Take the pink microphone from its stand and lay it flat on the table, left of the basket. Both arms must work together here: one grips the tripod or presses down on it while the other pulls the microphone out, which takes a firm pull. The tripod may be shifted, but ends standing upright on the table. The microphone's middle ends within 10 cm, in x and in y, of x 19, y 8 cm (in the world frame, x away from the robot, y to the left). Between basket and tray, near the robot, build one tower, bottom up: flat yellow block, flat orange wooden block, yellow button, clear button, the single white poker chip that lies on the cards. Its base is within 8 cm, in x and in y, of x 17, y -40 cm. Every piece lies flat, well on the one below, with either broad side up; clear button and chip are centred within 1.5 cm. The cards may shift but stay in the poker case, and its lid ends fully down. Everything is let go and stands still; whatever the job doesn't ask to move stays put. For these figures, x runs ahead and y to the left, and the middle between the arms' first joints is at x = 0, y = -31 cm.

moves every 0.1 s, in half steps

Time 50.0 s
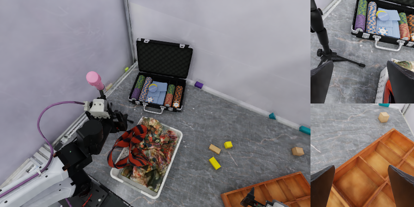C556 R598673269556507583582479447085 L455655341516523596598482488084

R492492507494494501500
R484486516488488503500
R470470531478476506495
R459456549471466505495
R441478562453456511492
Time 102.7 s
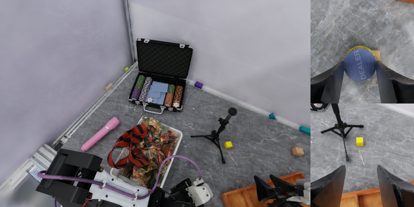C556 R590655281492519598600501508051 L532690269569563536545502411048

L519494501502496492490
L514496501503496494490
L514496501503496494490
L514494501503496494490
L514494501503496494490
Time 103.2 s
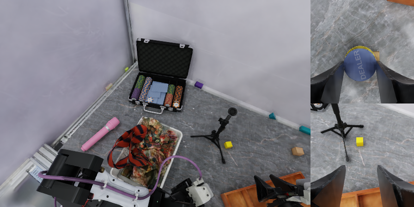C556 R590655281492519598600501508051 L533690269569562537545502411048

L512496500501498495490
L510496501
L507496500
L504496500
L504496500
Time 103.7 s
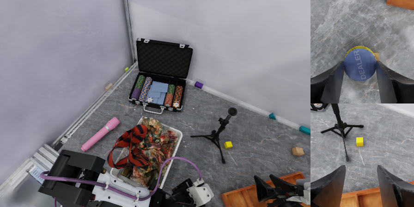C556 R590655281492519598600501508051 L534690269570560537546502411048

L503496501
L503496501
hold
hold
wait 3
L499498498501500502514
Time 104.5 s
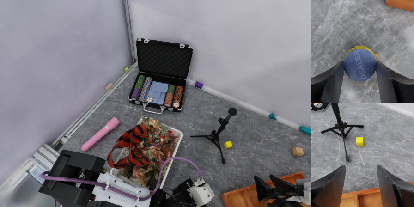C556 R590655281492519598600501508051 L535689269571560537546501411048

L499498498501500502513
L499500498501500502513
L497502502
L494506501
L494504501
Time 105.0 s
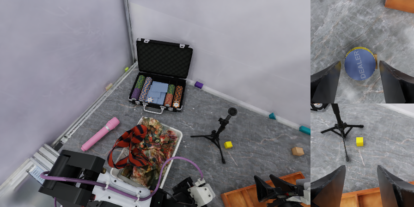C556 R590655281492519598600501508051 L535689269570560537546501411060

L497504502
L497480502
L498456501
L498424517498498501500
L501390534497496499500
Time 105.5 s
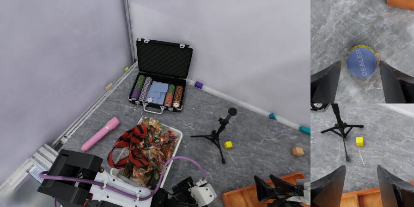C556 R590655281492519598600501508051 L535686269568562538546504411060

L498364565494494501500
L493358589491494505500
L478376614489494513500
L461398621489496520500
L443434625487500526500
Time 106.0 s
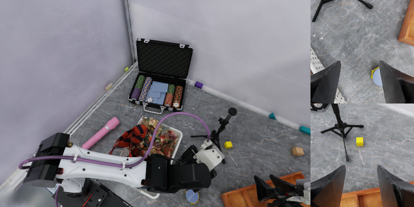C556 R590655281492519598600501508051 L536659291564564543556499417060

L431458629487502526500
L422480630486504524500
L421488631486504520500
L429488629486506515500
L433484628485508511500
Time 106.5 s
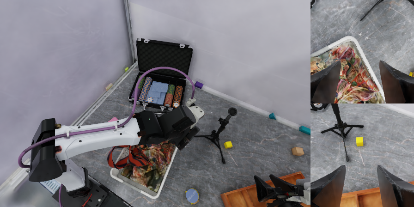C556 R590655281492519598600501508051 L521656322551575543564501423060

L440484629487508510500
L446494630486508512500
L446510630486508515500
L445518629484510516500
L439516627483508514500
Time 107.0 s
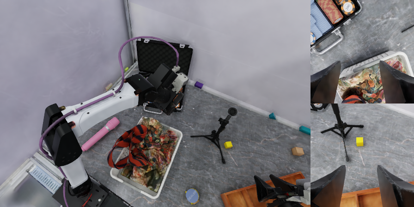C556 R590655281492519598600501508051 L509654353542580542569502427060

L440508629482508513500
L442516623484508512500
L440530617482508513500
L442566588481508511500
L447592568483508510500
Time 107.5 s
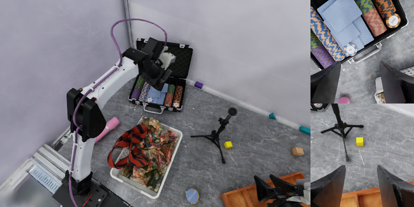C556 R590655281492519598600501508051 L497658382534585539572503431060

L458608531485510506500
L474606515491510501500
L490594506494512497500
L500574507499510491500
L508536514505508488500
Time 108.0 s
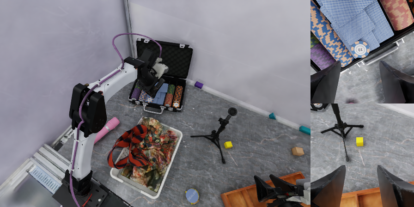C556 R590655281492519598600501508051 L489676384530590533571502429060

L509522511503508489500
L511504507503506489500
L512500505501506490500
L508502502500506493500
L506502499499506494500
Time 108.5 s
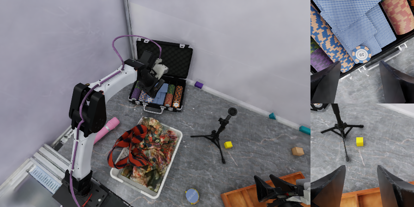C556 R590655281492519598600501508051 L490677385532588534570502429060

L506504499499506494500
L503504498498504497500
L501504497
hold
hold
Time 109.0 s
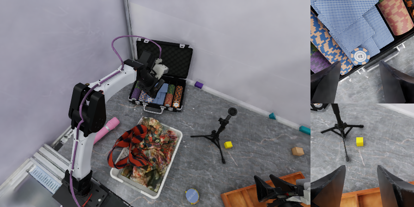C556 R590655281492519598600501508051 L491677385535588533568500427060

hold
hold
L495518496499500494489
L493532495497500490489
L493534495498498489492
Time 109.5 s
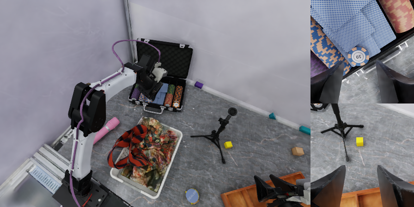C556 R590655281492519598600501508051 L489683383535589529568497427050

L499512505503498489500
L509496511509500488500
L511490512509500488500
L508494507507500489500
L501490506505498493500
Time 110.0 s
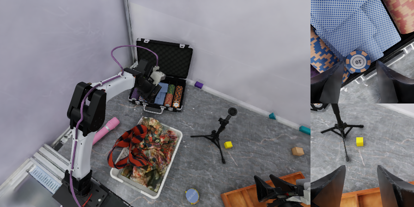C556 R590655281492519598600501508051 L490688383540587529568494427050

L500492507504498495500
L500498507
L500502504
hold
hold
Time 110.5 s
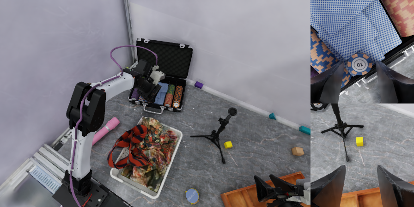C556 R590655281492519598600501508051 L490688384542585531568493427050

L496502498
L495502496
L495502496
L495500496
L495500496
L495500496
L495500496
L495500496
L495500496
L495500496
L497500495
L497500495
L497500495
L497500495
L497500495
L497500495
L497500495
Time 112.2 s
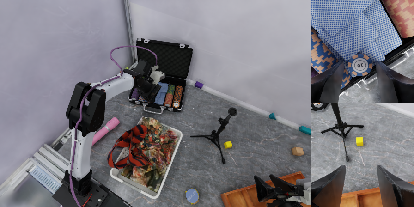C556 R590655281492519598600501508051 L490688384542585532568494427050

L498500497
L498500497
L498500497
L498502497
L498500497
hold
L499500498500500500460
L499500498500500500460
L502500499502500499463
L504502502502500499464
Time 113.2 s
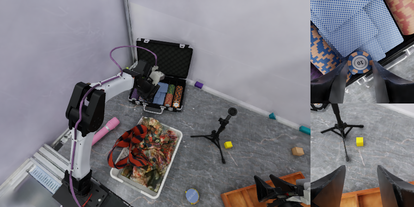C556 R590655281492519598600501508051 L489688384540586532569494427038

L504500502502500499464
L504502502501500497464
L505478501
L505454501
L508406491502504499490
L515360482
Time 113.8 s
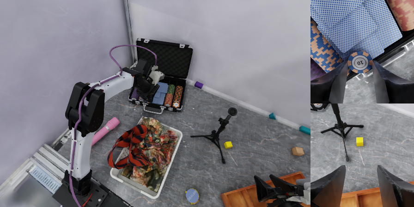C556 R590655281492519598600501508051 L488686382538588528569493428038

L525324467505508497490
L537300467513510495490
L549328433513510495490
L553368403510510497490
L556424369506508499490
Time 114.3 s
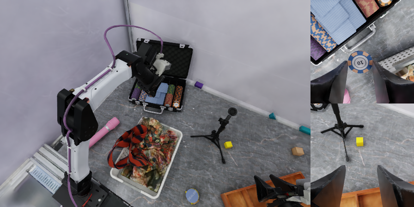C556 R590655281492519598600501508051 L494657369539588527564495423038

L561458357506508499490
L565480352508506498490
L571480362510504494490
L578478370513500490490
L584474378515498487490
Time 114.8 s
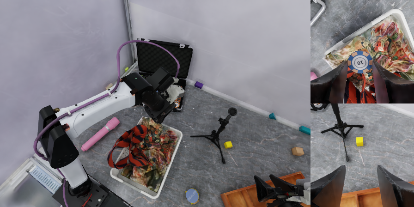C556 R590655281492519598600501508051 L502656333536591521556497417038

L586474377515498487490
L587476374514496485490
L586478372514496485490
L585480371512494484490
L584494369510494485490
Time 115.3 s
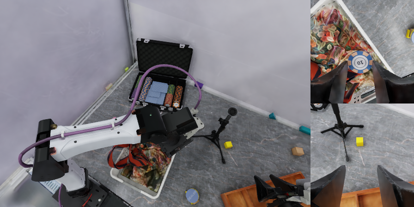C556 R590655281492519598600501508051 L513656302536591522550501413038

L579510369508492486490
L570546386506490487490
L565584400505490488490
L558608432504488491490
L559608450504488486490
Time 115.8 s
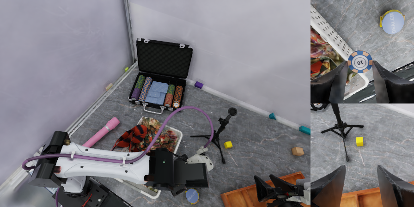C556 R590655281492519598600501508051 L517668278533592522547504412038

L564580470504488479490
L564560479505490476490
L565530488504492475490
L562512492503496477490
L555504499503496482490
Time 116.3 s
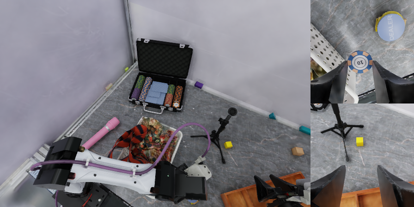C556 R590655281492519598600501508051 L519678275535590524551503414038

L548500500503496485490
L546502499504496486490
L544502500504498486490
L541500499504498486490
L536492498502500487490
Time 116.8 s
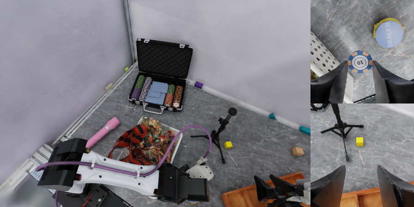C556 R590655281492519598600501508051 L522680275537589526552504415038

L529484497500500488490
L520486498499500491490
L512490500
hold
hold
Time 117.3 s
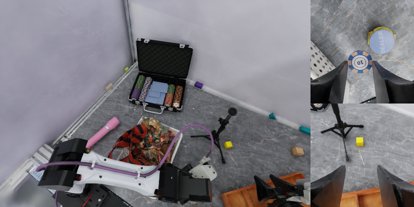C556 R590655281492519598600501508051 L525678275541587526552501415038

hold
hold
hold
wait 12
L519504489
L536510479
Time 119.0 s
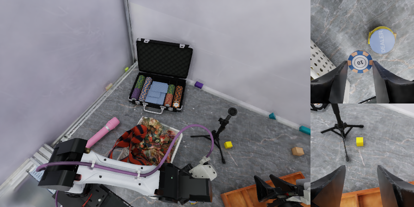C556 R590655281492519598600501508051 L526677275541587526552501415038

L557518470
L561532462
L545542470
L530542480
L512538493
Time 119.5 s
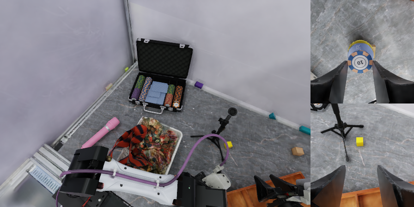C556 R590655281492519598600501508051 L535682269541588525551501414038

L508532498
L506526499
L506526499
L504528500
L500532500
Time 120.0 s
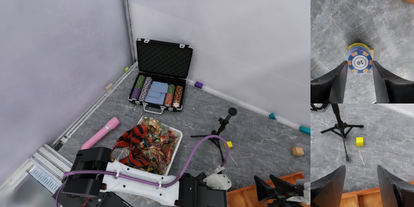C556 R590655281492519598600501508051 L537683269542587525551500414038

L497534502
L494532501
L492532502
L492532502503498505490
L489532502503498505490
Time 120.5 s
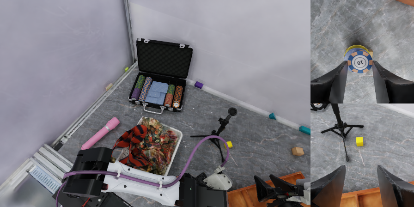C556 R590655281492519598600501508051 L537684269542587525551500414038

L491528501503498505490
L494518501
hold
L503496501
L501496502
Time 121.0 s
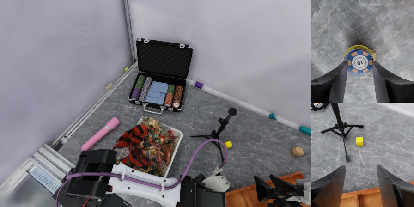C556 R590655281492519598600501508051 L536687269540588526552502414038

hold
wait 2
L500498500500500500514
L500498500500500500514
L500498500500500500513
hold
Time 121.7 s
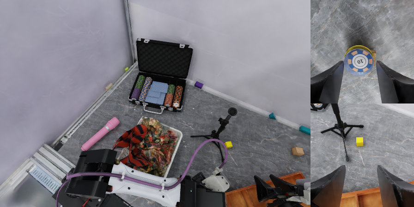C556 R590655281492519598600501508051 L536687269541588526552502415050

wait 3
L498474501
L500452500
L498420517497492495500
L504386535496484484500
L502360568493470472500
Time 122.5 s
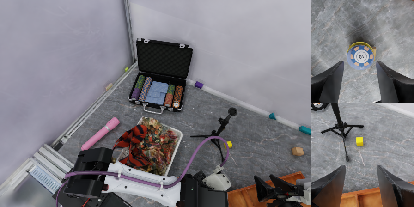C556 R590655281492519598600501508051 L536682270540588527554501416050

L499338595490460462500
L496336625489450456507
L489346638487446452507
L475380646488446454508
L465408652488448454500
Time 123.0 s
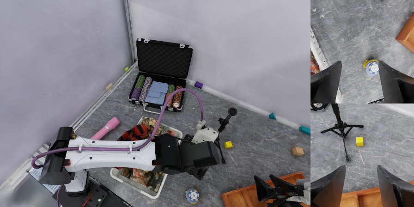C556 R590655281492519598600501508051 L533657295550578537576481438058

L455440655486452455505
L454456653485454453500
L462460651486456451506
L467454648488456447500
L470450649490456443505
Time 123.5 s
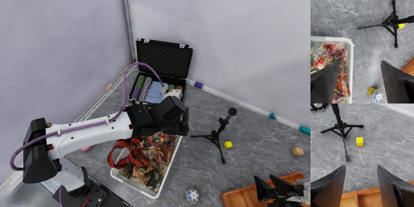C556 R590655281492519598600501508051 L520653328550571551587460470066

L469446651491456440500
L469444654491456440505
L469442654493456439500
L470446656493456439506
L471456658492456442500
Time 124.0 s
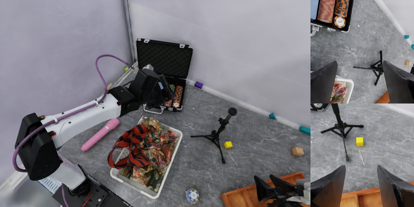C556 R590655281492519598600501508051 L508648359548559565576435503072

L471464662490456443505
L471454667493456444500
L471438671498454441505
L470430672501454442500
L465434672500454444505
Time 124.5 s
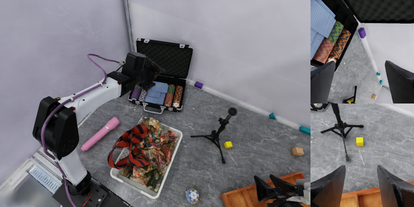C556 R590655281492519598600501508051 L498647390538553576550419531079

L461440672500456447500
L466450665498460453505
L469458659498466457500
L487472639498478469500
L498488621497486479500
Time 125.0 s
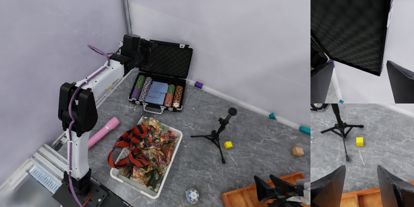C556 R590655281492519598600501508051 L492641422529545584520411540083

L506500591496494489500
L509506568496500493500
L505506536495502496500
L498498517
L495494503
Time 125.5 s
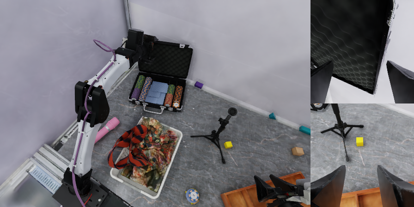C556 R590655281492519598600501508051 L494644432528547584516412544083

L495486503
L497482506502504496500
L497480506504504495500
L497482506505504497500
L499494503
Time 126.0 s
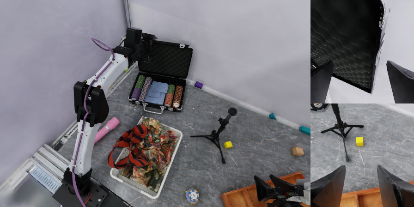C556 R590655281492519598600501508051 L493642433529546584516411543083

L504498502
L505498501
L505498501
L504498502
hold
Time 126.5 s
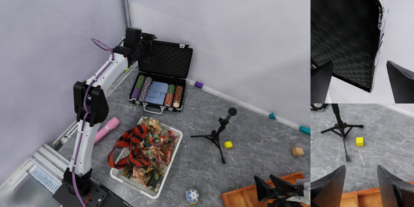C556 R590655281492519598600501508051 L493642433530546584515411543083

hold
hold
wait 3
L503512505
L504524511
L504532516
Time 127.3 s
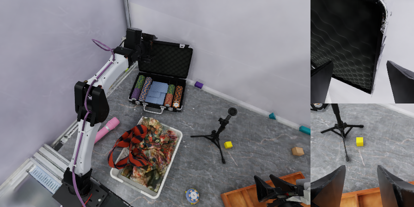C556 R590655281492519598600501508051 L493644434530545584515411542083

L504536516
L501522497496500500500
L496512477490500503500
L488508447481500506490
L480504421473500509490
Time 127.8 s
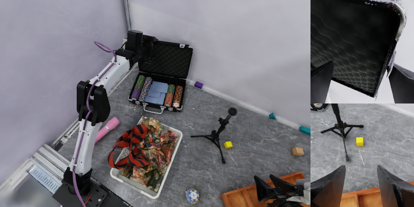C556 R590655281492519598600501508051 L494645434530544585515410541079

L471506390468500512478
L464514373464500514485
L463528362468504512479
L463544360474510510488
L470556363480516509488
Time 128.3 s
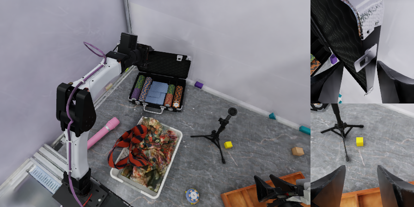C556 R590655281492519598600501508051 L489643414531554578519416550051

L475566369484520509495
L484576387490522506500
L490568402497524502500
L494554418505522497500
L497540430510522494500
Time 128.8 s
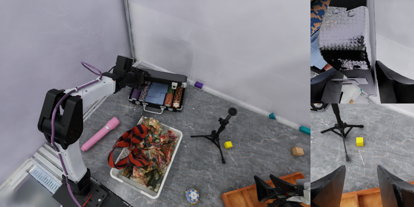C556 R590655281492519598600501508051 L485664395536564568529423557048

L498536441515516494500
L498550441510516497500
L499554443506514499500
L497560446501512502500
L497562451498512504500
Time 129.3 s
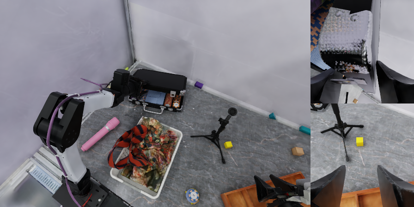C556 R590655281492519598600501508051 L484671390541555573526417549050

L495568452492510507500
L495570455491510508507
L496574456487510510500
L496578456485510511500
L496582456484510512500
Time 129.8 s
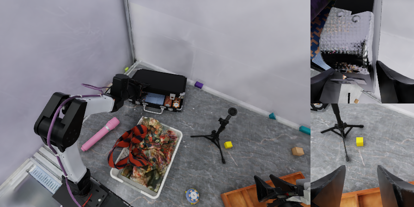C556 R590655281492519598600501508051 L484674389542551575524414545050

L494580457484510512500
L495576459482510513500
L489574449480508514500
L483572438480508514500
L475572429480508514500
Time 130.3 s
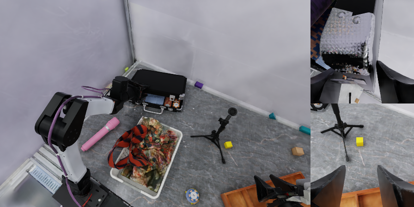C556 R590655281492519598600501508051 L484676388543550575523413544051

L470568420478508515500
L466552416481508515500
L464538410481510515500
L466506413483510514500
L472470431486508512500
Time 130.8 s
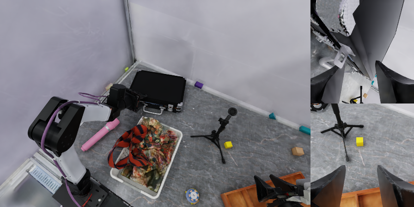C556 R590655281492519598600501508051 L480681377543557570529418549047

L478440457494504506500
L480436465
L483464475495500503500
L487486482492500502500
L489496485494500501500
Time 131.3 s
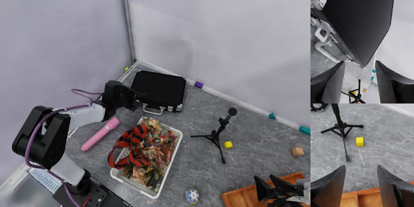C556 R590655281492519598600501508051 L479673373543558569531418549047

L491494489
L492490491
L493490492
L494488494
L495488496
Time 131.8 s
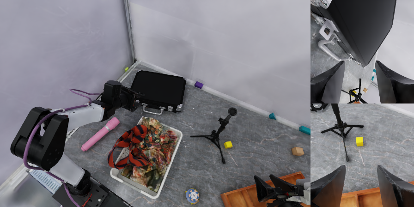C556 R590655281492519598600501508051 L478673372542559569531419550047

L498494497
hold
L500504500
L500504500
hold
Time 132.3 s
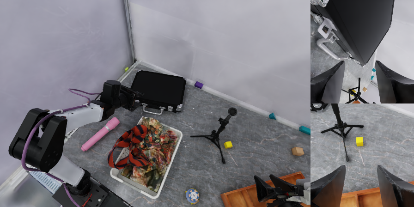C556 R590655281492519598600501508051 L478672372543559569531419550047

hold
hold
hold
hold
hold
